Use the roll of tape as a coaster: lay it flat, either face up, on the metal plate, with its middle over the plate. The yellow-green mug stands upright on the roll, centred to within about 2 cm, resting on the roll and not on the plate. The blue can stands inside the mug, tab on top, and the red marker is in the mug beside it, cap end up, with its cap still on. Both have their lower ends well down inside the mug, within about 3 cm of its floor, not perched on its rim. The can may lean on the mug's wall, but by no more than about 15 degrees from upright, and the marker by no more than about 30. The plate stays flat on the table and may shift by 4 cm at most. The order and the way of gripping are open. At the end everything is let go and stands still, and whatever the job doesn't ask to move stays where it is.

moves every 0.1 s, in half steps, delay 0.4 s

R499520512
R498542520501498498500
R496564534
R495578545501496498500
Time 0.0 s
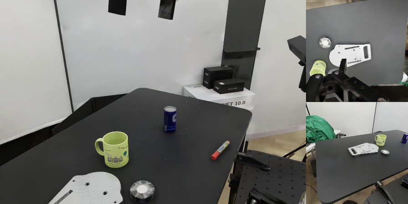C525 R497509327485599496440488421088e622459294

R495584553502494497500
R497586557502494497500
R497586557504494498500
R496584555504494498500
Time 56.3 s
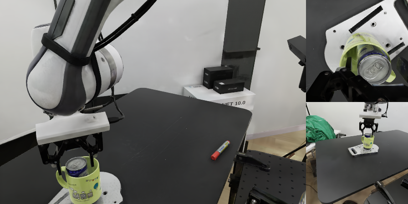C525 R452601367500600500408500460072e532457332

R504496498
R504496498
R504496498
R506472499498496499500
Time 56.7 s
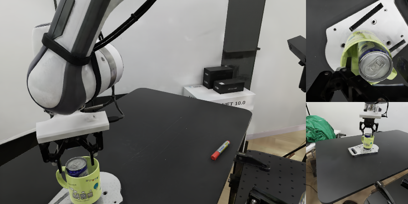C525 R452601368500600500408500462072e532457332

R506448499499494497500
R522430508498482492474
R537420516497470486474
R560434529497460483477
R578452539496454481487
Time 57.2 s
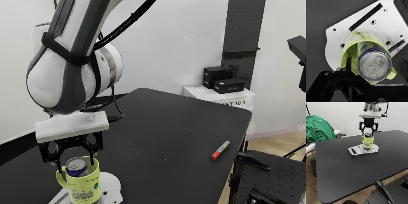C525 R452600368500600500408500462072e533456332

R588474546495450479500
R595490549495448479500
R598502545493446478500
R597506543494446477500
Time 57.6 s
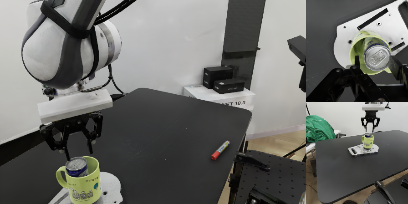C525 R456590370506600500413505451048e538452331

R595508539494446477500
R590510538493444478500
R589512537493444478500
R589512537491444477500
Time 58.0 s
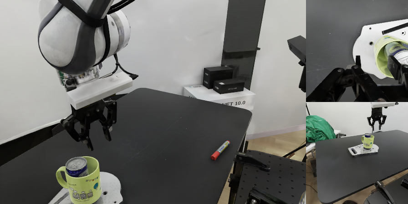C525 R468588377517599500427513432047e542451332

R589514537491446477500
R586514537491446477500
R584518536491444477500
R582520537491444477500
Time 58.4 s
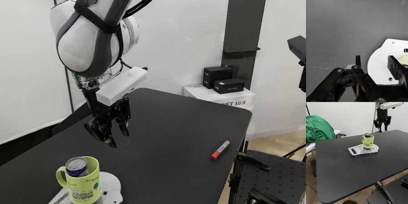C525 R480590383528596504448519416047e543451334

R583522535491444477500
R582524537491446477500
R582526537491446477500
R579530537490446479500
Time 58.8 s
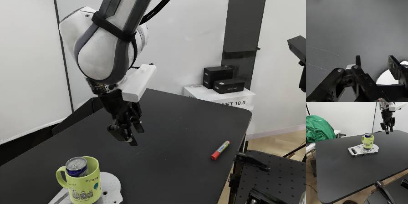C525 R492592389537592510473521406047e543451335

R576534538490446479500
R573536538489444480500
R576540538488444479500
R576542538488444479500
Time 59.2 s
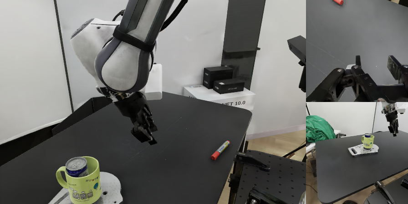C525 R502594394544588518497521402047e544451336

R577544536488446479500
R577546536488446479500
R575546535488448479500
R577548533486450481500
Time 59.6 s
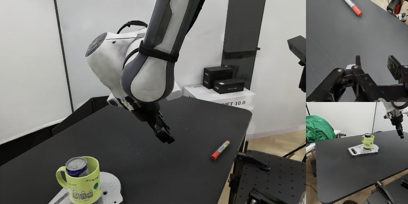C525 R515597401550582529527517405047e544451338

R575550532488452482500
R575552532487454484500
R576554531486466488500
R576556528488478492500
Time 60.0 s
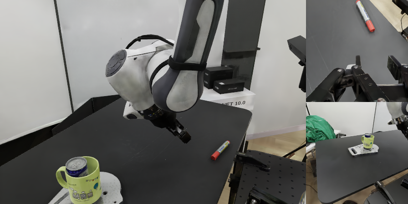C525 R526601408551576540551510415047e543452340

R574558527489488498500
R570560526493494500500
R547552516493498503500
R539552514493498503500
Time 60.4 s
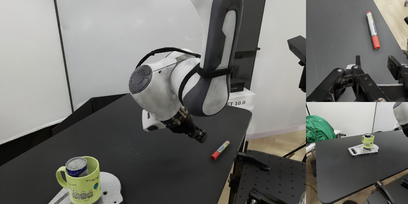C525 R538607414549573548568503427047e542455345

R529550515495498504500
R527548514495498504500
R525546513495498504500
R520546509495500504500
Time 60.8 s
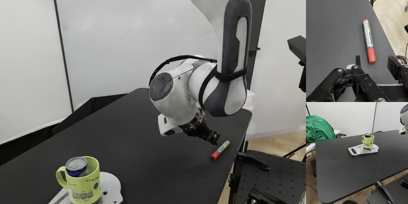C525 R548612418549572548570500429047e540458350

R514544505495500504500
R509542501493500503500
R507540500492498504500
R507540500492498504500
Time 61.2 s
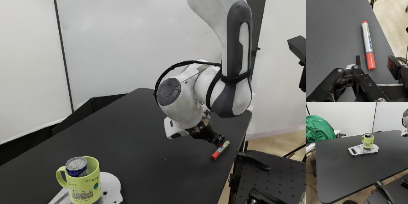C525 R553616421549572549570501429047e538461353

R509540501494498505500
R508536498495500504500
R505532496495500504500
R501526496493500503500
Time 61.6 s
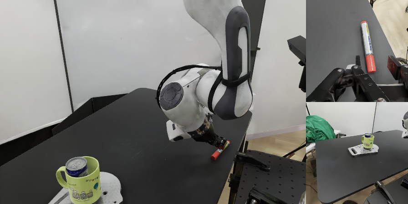C525 R554619422549572549570500429047e536464356

R499524494492498504500
R497522493492498504500
R498520492492498504500
R502518494495500504500
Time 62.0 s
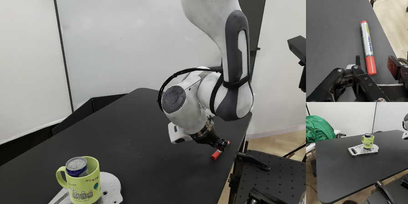C525 R556621423549572549570501429047e535465357

R501512496
R497508498
R494504498
R494500498
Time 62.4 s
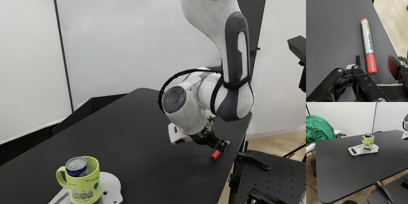C525 R556622423548573548571500429047e535466358

hold
hold
hold
hold
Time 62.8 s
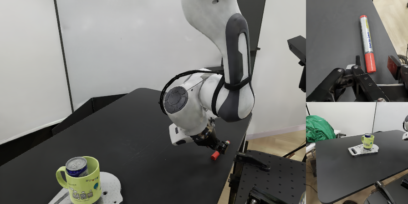C525 R556624422548574547570500429047e535467359

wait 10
R505506503
R508514506
R510522507500502500500
R510532510
R508538510
R505542511
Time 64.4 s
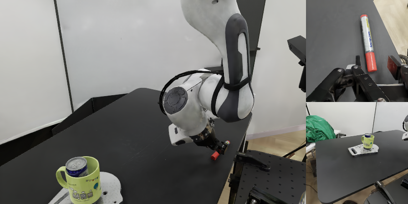C525 R555624422547574547571500429047e535467359

R500540507
R498538506
R495538507
R495534507
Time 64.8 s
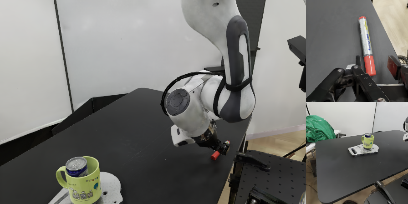C525 R558625423548574547570500428047e534469361

R497532505496502502485
R495530504496502502485
R494528501496500502486
R494528501
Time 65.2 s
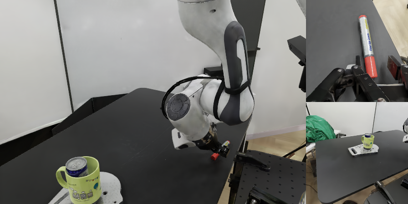C525 R559628424549573548570500428047e533472363

R494524498
R494522498
R494520498
R492520497
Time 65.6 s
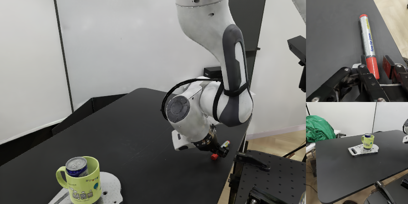C525 R559630425549573548570500428031e532473364

R492520497
R494518498
R497512501
R499506502
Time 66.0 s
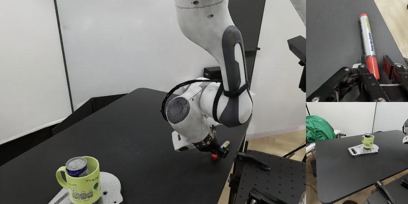C525 R559631425549573548570500428031e532474364

hold
hold
hold
R500500500500500500470
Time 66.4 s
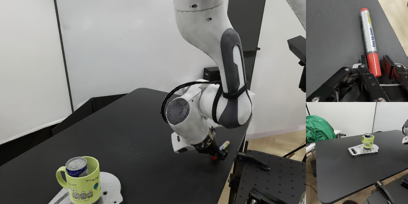C525 R558633425548574547570500428031e531475365

R500500500500500500470
R501500498500500500472
R503500495500502500482
R503500495500502500483
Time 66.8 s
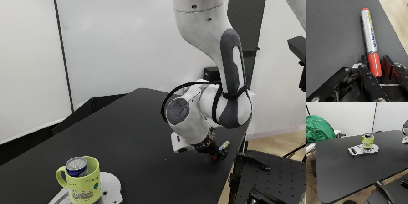C525 R558633425548574547570500428030e531476365

R503500495500502500483
R503500495498500499483
R503500495
R503500495
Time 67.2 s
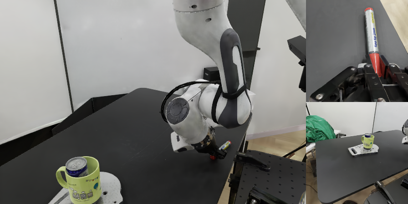C525 R558633425548574547570500428017e531475365

R503500495
R503500495
R500486490
R496472488
R491452482
R485430480
R482432488
R483440493
R489454498
R494466501
R497472505505500496490
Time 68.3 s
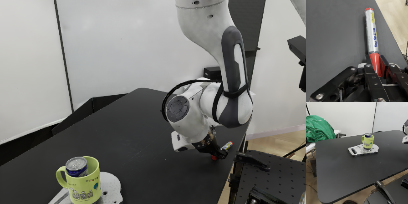C525 R558631423548575545569499428017e532473364

R495474507505500496490
R495476507
R497480505
R501486503
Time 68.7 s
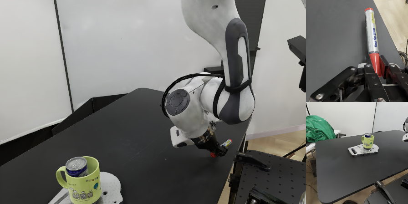C525 R557627422547576545569500428017e535469362

R502494501
hold
hold
R502504501
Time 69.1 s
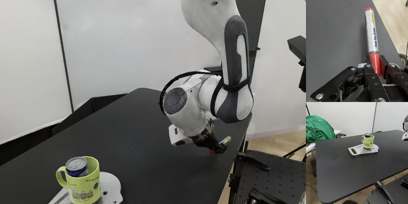C525 R556625422548575546569500428017e535468360

R500504500
R499504502
R499504502
R499504502
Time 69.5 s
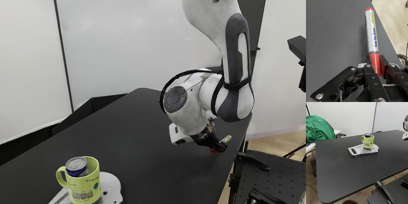C525 R556624422548574546569500428017e535467359

R499504502
R499504502
R499504502
R499504502
R499504502
R499504502
R499504502
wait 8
R481488489493500507490
R461474478485500514490
R441458469477498523490
R430440464472498527490
R429428458468498532490
R434424452466498535490
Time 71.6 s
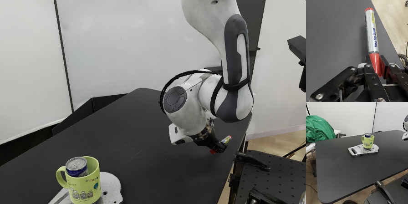C525 R555624422548575545569500428017e536467359

R436422449464496538490
R438424445461496539490
R438424442461496539490
R438426442463494540490
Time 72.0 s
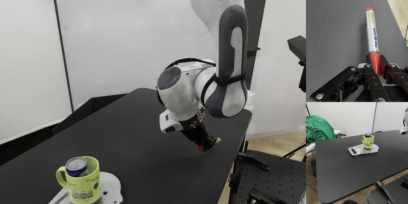C525 R544620419538586534569498428017e542461357

R437426444463494540490
R441428445464494538490
R443428446462494537490
R441428448462492537490
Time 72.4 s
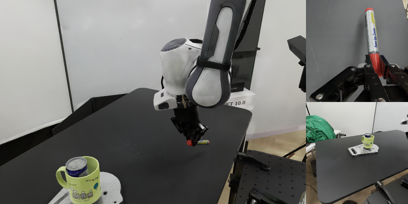C525 R532611413521597515569497427017e553453352

R438430452462492537490
R436430459462494537490
R432432461462494537490
R431434462462494537490
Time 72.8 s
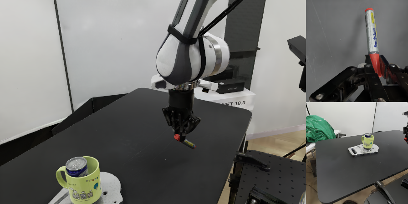C525 R521603406500600496569497428017e560449347

R430436464462494537490
R430438464463496536490
R427440464463496536490
R427442464465496534490
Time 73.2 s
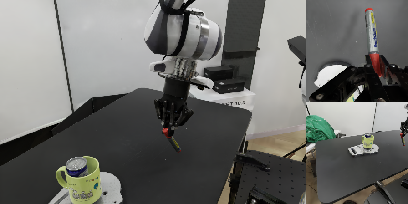C525 R510594399481595476571496430017e562447344

R426446466466496535490
R426448466467496533490
R425450468474498528490
R425450468478498521490
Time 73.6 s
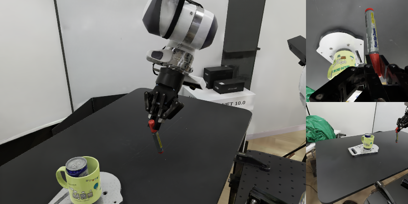C525 R499585393465584459572496431017e563447344

R425450465486498513490
R426448463493496507490
R425448461496498502490
R425448458
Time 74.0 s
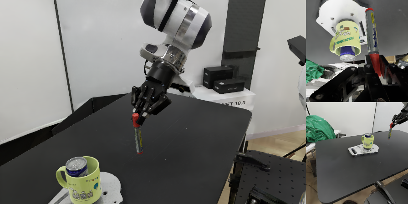C525 R487578388453571447573497431017e562449347

R429452458
R437456464
R449464472
R459482479
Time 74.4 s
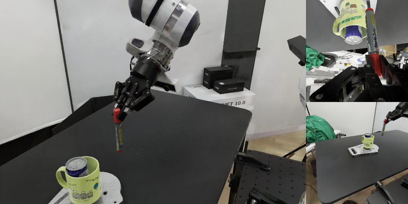C525 R475572383450566444574498433017e561449347

R469494486
R476504489
R480506491
R485508494
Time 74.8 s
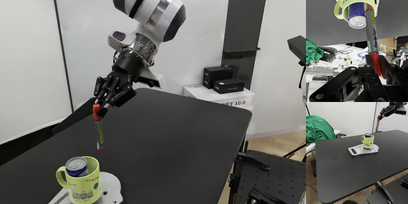C525 R466567377451565442575498434017e559448345

R489512498
R493518500
R496520502
R496522502
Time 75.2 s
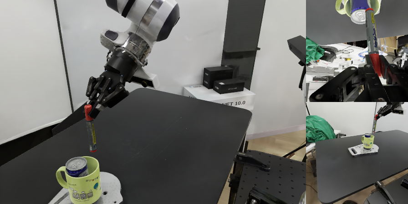C525 R461566375451566443575498433017e558448344

R496516502
R496510502
R496506502
R496502502
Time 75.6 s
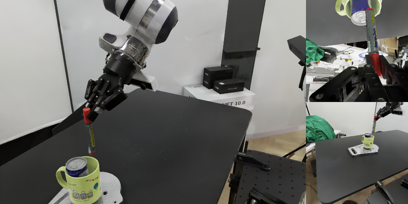C525 R461568374451566443574498433017e557449345

R496502502
hold
hold
hold
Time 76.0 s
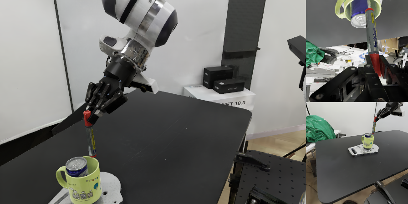C525 R461570375451566443574497433017e557449346

hold
R496504502
R492508504
R492510504
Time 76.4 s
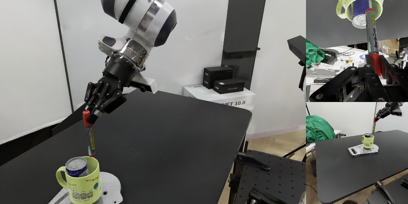C525 R460570375451567444574497432017e556450346

R493514503
R496518502
R498514503
R497514501
R496514499
R496512499
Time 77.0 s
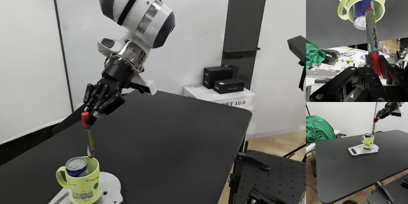C525 R459571375451567444573497432017e556450347

R495512497
R495514497
R495516497
R495518497
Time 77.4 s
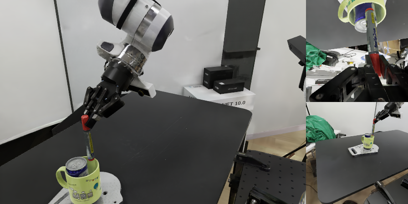C525 R459573375451567444573496432017e555451349

R495518497
R496520499
R497514501
R499514502
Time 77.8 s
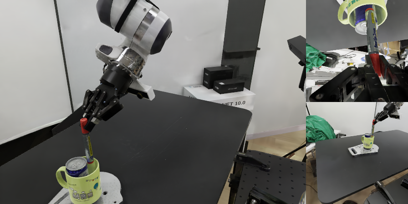C525 R458575375451567444573496432017e554452350

R501514503
R502512501501496506490
R504514501501496506490
R507514500502496504490
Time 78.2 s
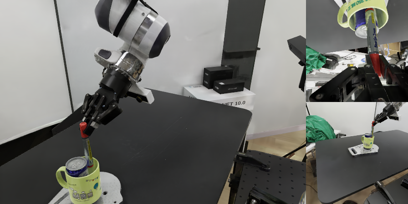C525 R457578375451567444573495431017e553453352

R509514501
R507516500
R506518502
R506518502
